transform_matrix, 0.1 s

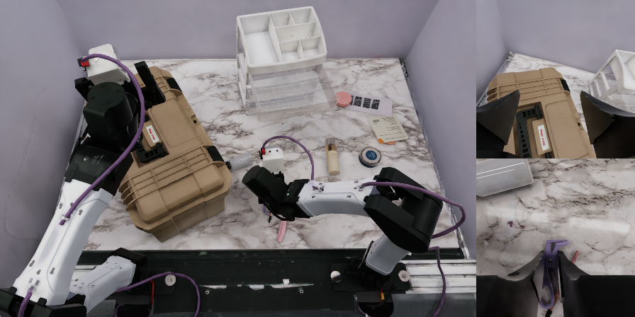R 252 -47 19, 71 10 -70, 14 -99 1, 17. L 343 264 384, 98 16 -8, 17 -97 18, 87. Camera -165 41 952, 49 -1 -87, -2 -100 0
right matrix: 0.693 0.143 0.706 0.252 0.104 -0.990 0.098 -0.047 0.713 0.005 -0.701 0.019; gripper: 0.017
left matrix: 0.052 0.169 0.984 0.343 0.196 -0.968 0.156 0.264 0.979 0.185 -0.083 0.384; gripper: 0.087

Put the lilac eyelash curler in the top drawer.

right matrix: 0.698 0.143 0.702 0.250 0.106 -0.990 0.096 -0.049 0.709 0.008 -0.706 0.022; gripper: 0.000
left matrix: 0.051 0.169 0.984 0.343 0.196 -0.968 0.156 0.264 0.979 0.185 -0.083 0.384
